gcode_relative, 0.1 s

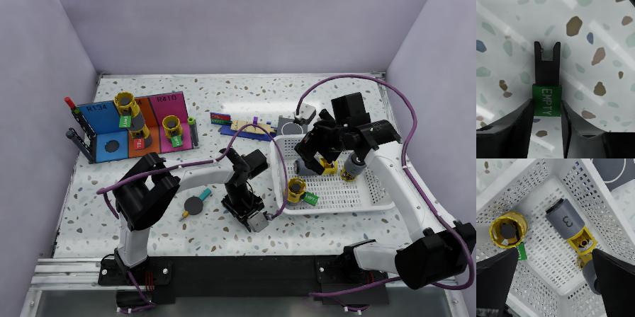R 281 -201 202, 43 38 -82, 79 -59 13, 83. L 172 7 24, -34 -24 -91, -63 77 4, 31. Camera -165 19 967, 49 -1 -87, -1 -100 0

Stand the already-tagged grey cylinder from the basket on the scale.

T1 G91 G1 X-10.8 Y-1.6 Z-4.2 A-0.2 B0.6 C3.9 S84.9
T2 G91 G1 X-4.9 Y4.2 Z0.8 A0.0 B0.1 C4.0 S15.8
